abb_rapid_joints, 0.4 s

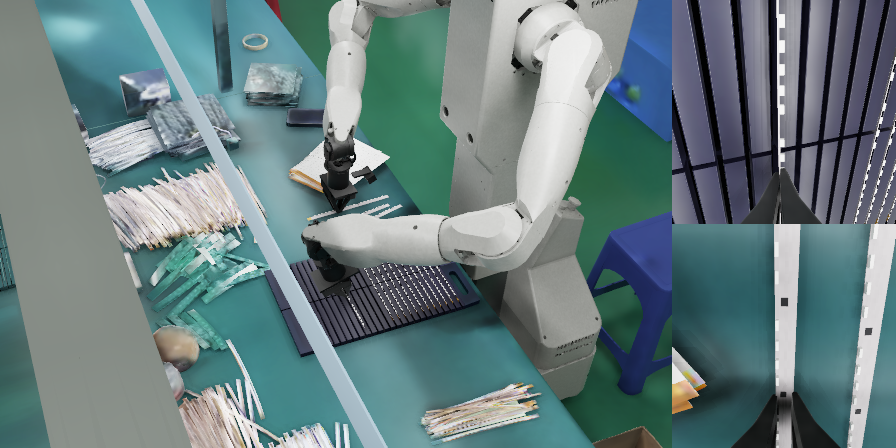R joints -37 -50 78 109 51 28 72, 388 -149 13, 0 -1 -100, -1 100 -1, 8. L joints 59 40 -90 -83 -1 41 78, 503 156 30, -33 0 -95, -94 3 33, 1. Camera 1083 1425 1556, -29 -67 -68, -92 40 0
T_ROB_R: MoveAbsJ [-37.4,-50.3,78.2,109.4,51.0,27.6,71.8], vmax, fine, tool0;
T_ROB_R: g_MoveTo 8.5;
T_ROB_L: MoveAbsJ [58.7,39.9,-90.1,-82.7,-0.9,41.4,77.9], vmax, fine, tool0;
T_ROB_L: g_MoveTo 0.7;

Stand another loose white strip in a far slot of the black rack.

T_ROB_R: MoveAbsJ [-37.3,-50.3,78.2,109.4,51.0,27.5,71.3], vmax, fine, tool0;
T_ROB_R: g_MoveTo 2.5;
T_ROB_L: MoveAbsJ [54.9,44.1,-87.9,-91.9,-4.1,45.9,64.5], vmax, fine, tool0;
T_ROB_L: g_MoveTo 0.0;
